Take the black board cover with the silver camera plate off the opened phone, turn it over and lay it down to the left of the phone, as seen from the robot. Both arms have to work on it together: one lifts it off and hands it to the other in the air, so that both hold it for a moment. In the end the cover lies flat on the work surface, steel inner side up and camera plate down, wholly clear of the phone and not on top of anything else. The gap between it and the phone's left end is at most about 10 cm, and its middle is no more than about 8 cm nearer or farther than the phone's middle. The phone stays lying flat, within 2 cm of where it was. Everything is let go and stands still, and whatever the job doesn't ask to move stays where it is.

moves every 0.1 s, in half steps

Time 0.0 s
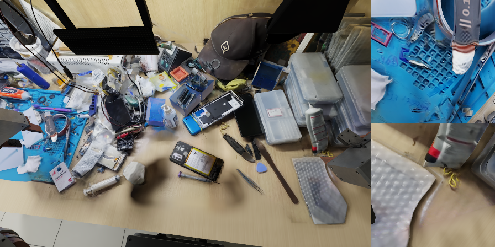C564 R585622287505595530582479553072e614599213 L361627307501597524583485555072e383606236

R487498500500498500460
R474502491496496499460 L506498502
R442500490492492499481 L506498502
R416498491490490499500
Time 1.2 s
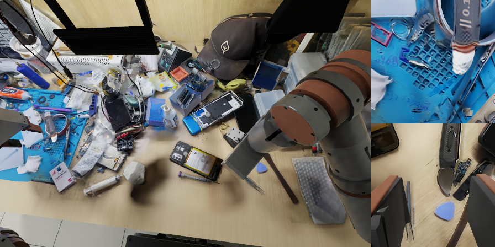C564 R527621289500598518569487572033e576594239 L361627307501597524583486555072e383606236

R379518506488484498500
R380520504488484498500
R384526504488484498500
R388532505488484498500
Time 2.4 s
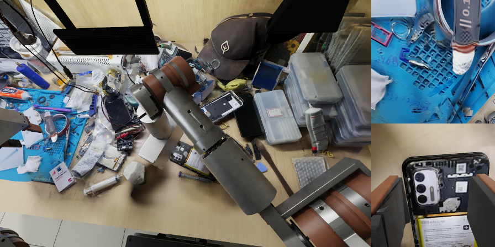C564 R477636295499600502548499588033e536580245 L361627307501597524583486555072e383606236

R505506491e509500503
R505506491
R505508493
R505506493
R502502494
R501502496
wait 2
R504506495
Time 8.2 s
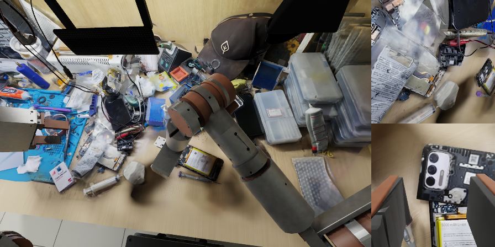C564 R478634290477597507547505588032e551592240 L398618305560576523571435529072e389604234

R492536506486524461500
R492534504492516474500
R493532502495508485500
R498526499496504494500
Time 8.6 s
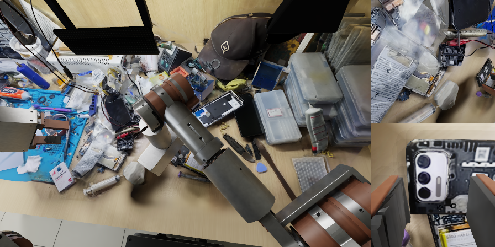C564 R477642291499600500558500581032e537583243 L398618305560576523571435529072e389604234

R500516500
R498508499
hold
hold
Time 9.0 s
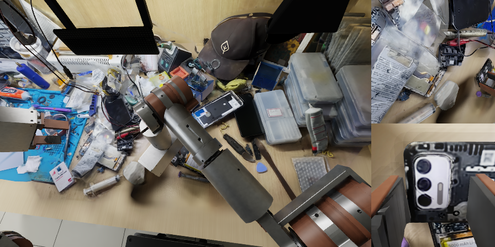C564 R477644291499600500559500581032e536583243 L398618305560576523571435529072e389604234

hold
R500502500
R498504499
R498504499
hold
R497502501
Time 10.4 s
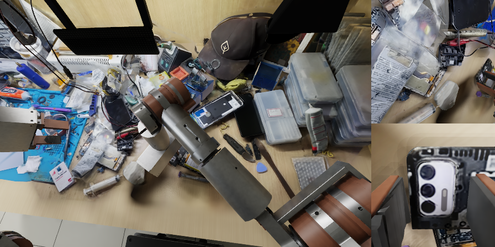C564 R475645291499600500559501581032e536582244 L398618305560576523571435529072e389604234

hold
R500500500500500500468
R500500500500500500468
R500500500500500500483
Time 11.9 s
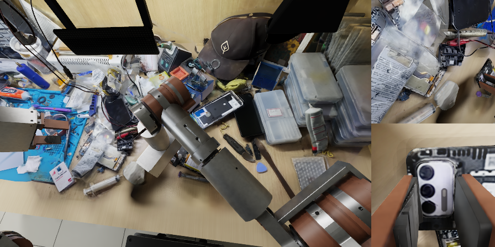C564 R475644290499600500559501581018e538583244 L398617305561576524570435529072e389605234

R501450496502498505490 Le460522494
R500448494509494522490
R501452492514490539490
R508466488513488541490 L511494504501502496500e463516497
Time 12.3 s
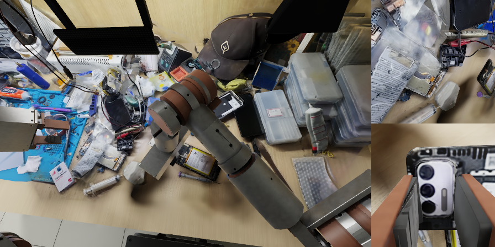C564 R475632288479597507553506585018e549589241 L398617305561576524570435528072e385607233

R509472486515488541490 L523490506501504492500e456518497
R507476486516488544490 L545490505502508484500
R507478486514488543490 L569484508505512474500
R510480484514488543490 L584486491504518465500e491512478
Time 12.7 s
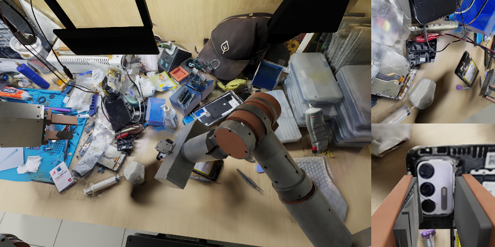C564 R475625286446583514540511591018e566601231 L410614307574564521561423521072e384608232

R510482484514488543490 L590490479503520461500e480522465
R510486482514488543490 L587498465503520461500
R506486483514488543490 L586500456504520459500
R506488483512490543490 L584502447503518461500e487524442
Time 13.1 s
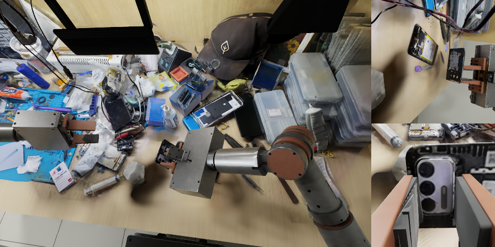C564 R475620283419557516526510596018e578610216 L430612301592537511536407508072e385610223

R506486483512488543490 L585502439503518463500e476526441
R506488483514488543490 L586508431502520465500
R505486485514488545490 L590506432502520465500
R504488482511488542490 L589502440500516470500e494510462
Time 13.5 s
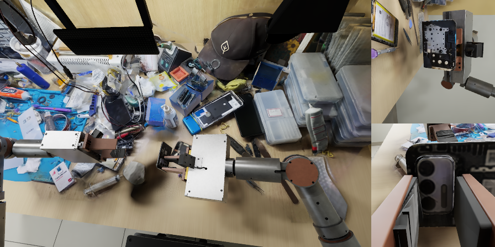C564 R477616280404525512513505599018e580615204 L449613288599511500511401500072e386613213

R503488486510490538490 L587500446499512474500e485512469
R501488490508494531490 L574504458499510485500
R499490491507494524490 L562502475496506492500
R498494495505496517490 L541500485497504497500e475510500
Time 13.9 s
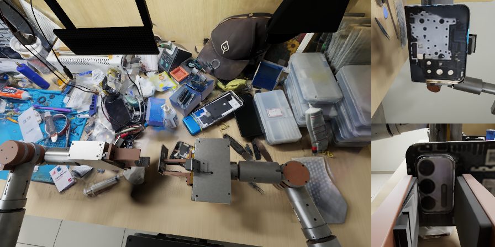C564 R477613277400503507507500600018e575617199 L465613283600501495501400498072e386613209

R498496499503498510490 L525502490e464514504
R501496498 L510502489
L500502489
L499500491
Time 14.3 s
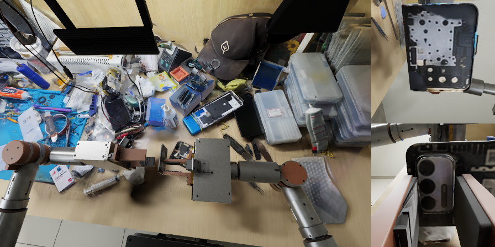C564 R477613277400500506506499600018e574617199 L467613283600501495501400498072e383615210

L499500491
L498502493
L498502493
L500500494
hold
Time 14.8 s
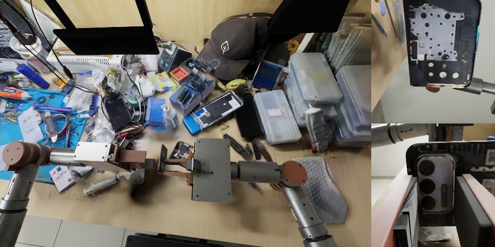C564 R477613277400500506506499600018e574617199 L467613282600501494501400500072e383615210

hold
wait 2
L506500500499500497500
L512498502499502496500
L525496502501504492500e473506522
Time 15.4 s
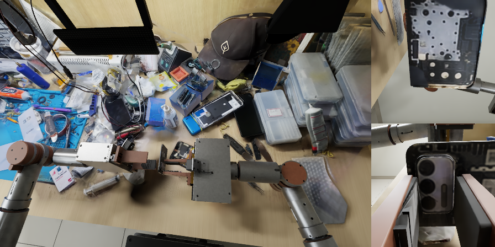C564 R477613277400500506506499600018e574617199 L468614281600499493499400501072e383615210

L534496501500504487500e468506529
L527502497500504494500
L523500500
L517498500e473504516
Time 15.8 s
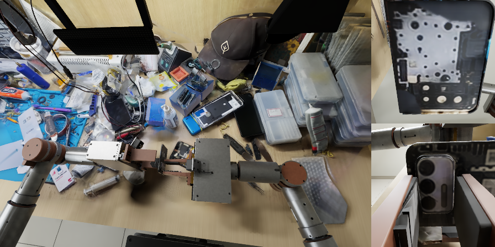C564 R477613277400500506506499600018e574617199 L474613282599493492493400501072e380615214

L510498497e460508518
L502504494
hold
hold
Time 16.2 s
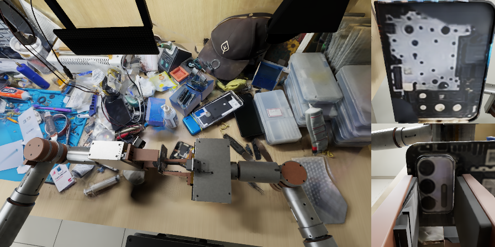C564 R477613277400500506506499600018e574617199 L476613282599493491493400500072e375616216

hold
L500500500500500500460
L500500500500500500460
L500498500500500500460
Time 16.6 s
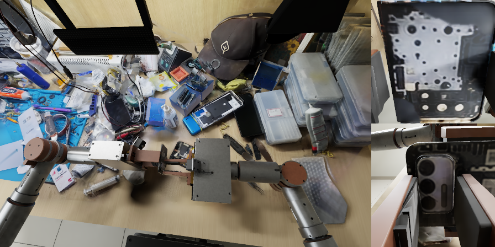C564 R477613277400500506506500600018e573617199 L476613282599493491493400500051e375616216

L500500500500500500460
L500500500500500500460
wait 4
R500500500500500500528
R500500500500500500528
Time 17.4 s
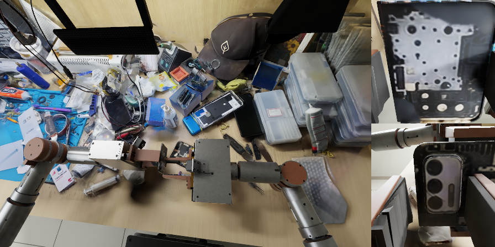C564 R477613277400500506506500600038e574617199 L476613282599493492493400500051e375616216

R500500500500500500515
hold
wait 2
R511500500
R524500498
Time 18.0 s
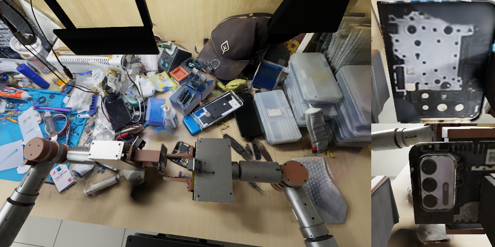C564 R478613277400500506506499600045e575617199 L476613282599494492493400500051e374616217

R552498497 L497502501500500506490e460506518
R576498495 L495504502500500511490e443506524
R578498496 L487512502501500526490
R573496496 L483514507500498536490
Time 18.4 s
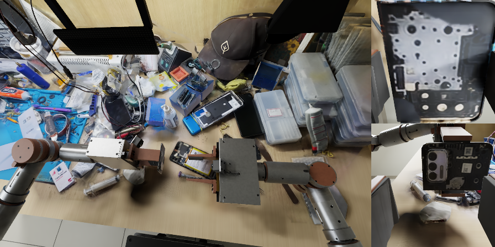C564 R493612276400500506506499600045e583616197 L474614283599508492508400501051e366617221

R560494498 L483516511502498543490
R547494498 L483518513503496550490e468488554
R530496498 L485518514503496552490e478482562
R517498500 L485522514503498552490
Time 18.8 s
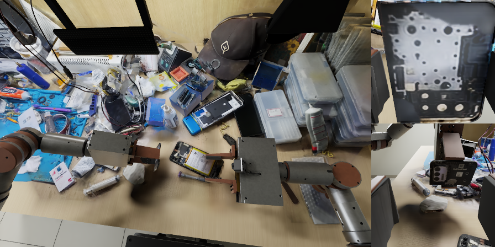C564 R502611276400500506506499600045e588616196 L470620285589545495545411502051e362614231

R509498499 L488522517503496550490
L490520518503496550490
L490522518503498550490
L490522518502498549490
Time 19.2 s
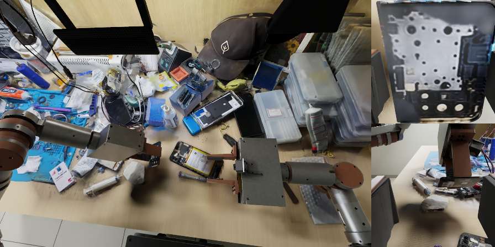C564 R503611276400500506506499600045e589616195 L466625289565576498576436503051e369606245

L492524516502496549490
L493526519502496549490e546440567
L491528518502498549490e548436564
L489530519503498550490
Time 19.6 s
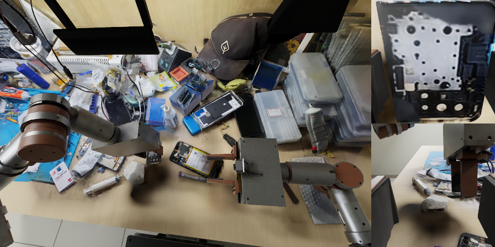C564 R503611276400500506506499600045e589616195 L463632292530595499595470506051e380594258

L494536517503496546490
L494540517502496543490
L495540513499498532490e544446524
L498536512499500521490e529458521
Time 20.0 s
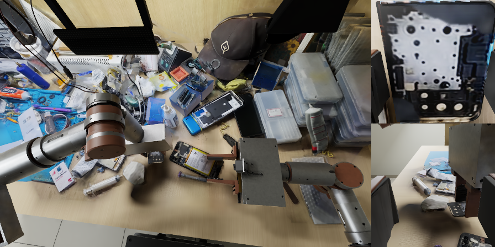C564 R503611276400500506506499600045e589616195 L463640295505600499600495507051e391584262

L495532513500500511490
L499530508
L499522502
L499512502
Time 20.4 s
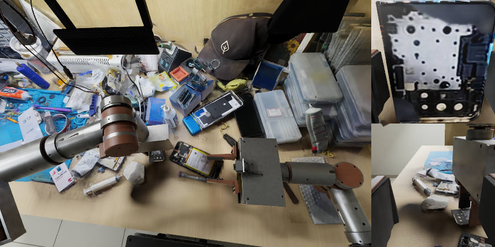C564 R503611276400500506506499600045e589616195 L462646297500600500600500508051e393582263

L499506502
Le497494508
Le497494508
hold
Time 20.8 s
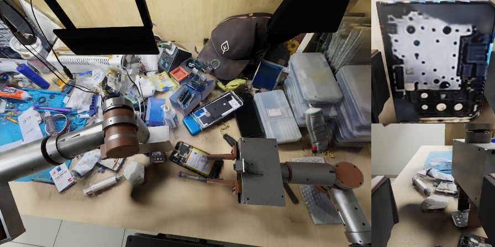C564 R503611276400500506506499600045e589616195 L462647297500600500600500507051e393582264

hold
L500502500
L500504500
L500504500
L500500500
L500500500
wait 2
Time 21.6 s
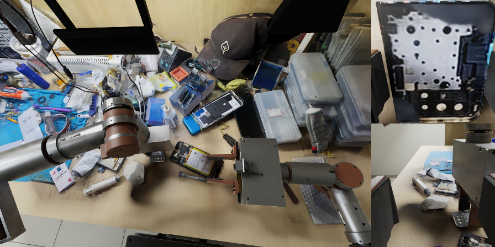C564 R503611276400500506506499600045e589616195 L462647297500600500600500507051e393582264

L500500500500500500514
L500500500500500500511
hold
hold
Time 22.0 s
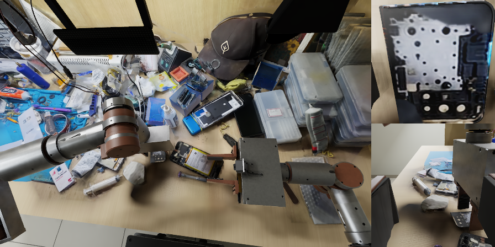C564 R503611276400500506506499600045e589616195 L462647297500600500600500507062e393582264

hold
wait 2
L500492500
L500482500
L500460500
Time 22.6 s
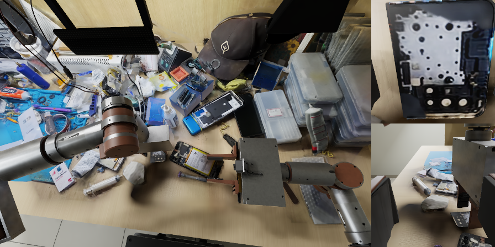C564 R503611276400500506506499600045e589616195 L462645297499600500600501507062e393581264

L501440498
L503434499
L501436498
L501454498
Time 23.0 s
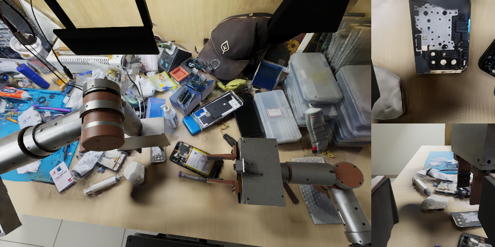C564 R503611276400500506506499600045e589616195 L462633296499600500600501507062e393578266

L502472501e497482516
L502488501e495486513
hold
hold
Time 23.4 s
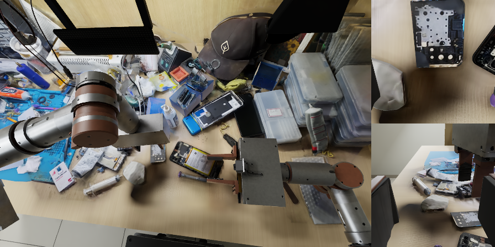C564 R503611276400500506506499600045e589616195 L462629296500600500600500508062e393575268

hold
hold
hold
hold
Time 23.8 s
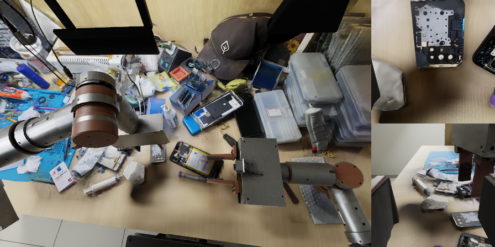C564 R503611276400500506506499600045e589616195 L462629296500600500600500508062e393575268

hold
hold
hold
hold
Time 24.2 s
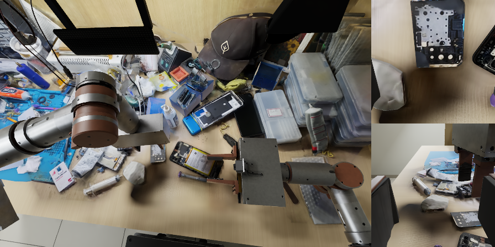C564 R503611276400500506506499600045e589616195 L462629296500600500600500508062e393575268

hold
hold
hold
hold
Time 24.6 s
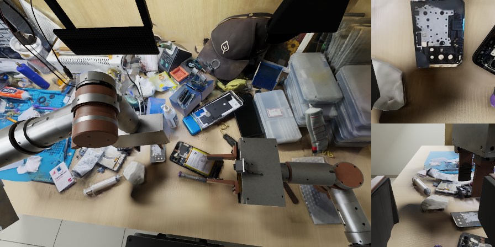C564 R503611276400500506506499600045e589616195 L462629296500600500600500508062e393575268

done
